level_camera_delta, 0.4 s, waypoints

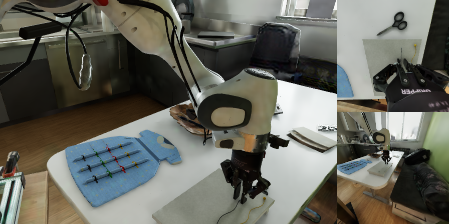R 194 509 525, 0 100 0, 66 0 -75, 20. Camera 572, 0 44 90, 100 0 0

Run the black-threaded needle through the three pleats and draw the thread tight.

R499504500500499500499
